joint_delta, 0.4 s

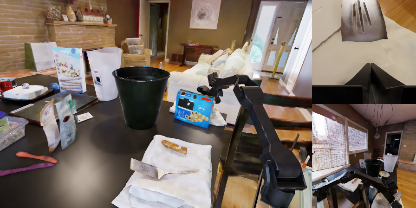R joints -50 151 129 -32 -13 -17, 439 -465 35, 54 -29 -79, -48 -88 0, 0. Camera 79 498 476, 54 -74 -41, -80 -60 4

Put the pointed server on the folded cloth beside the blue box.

R501503511487500500530
